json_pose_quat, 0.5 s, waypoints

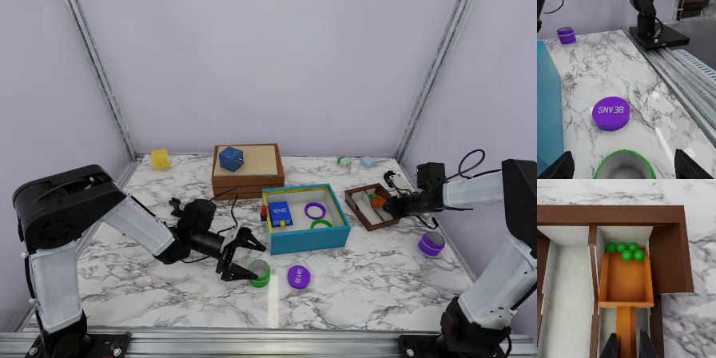R 402 -399 50, 60 21 -77, 31 -95 -1, 14. L 181 21 80, -22 -94 -27, -97 24 -5, 77. Camera -180 1 658, 76 -1 -64, 0 -100 1
{"right": {"position": [0.402, -0.399, 0.050], "rotation": [0.058, -0.929, -0.147, -0.335], "gripper": 0.014}, "left": {"position": [0.181, 0.021, 0.080], "rotation": [0.466, 0.479, -0.635, 0.387], "gripper": 0.077}}

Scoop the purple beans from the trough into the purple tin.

{"right": {"position": [0.407, -0.395, 0.052], "rotation": [0.055, -0.925, -0.151, -0.345], "gripper": 0.000}, "left": {"rotation": [0.466, 0.479, -0.636, 0.387]}}
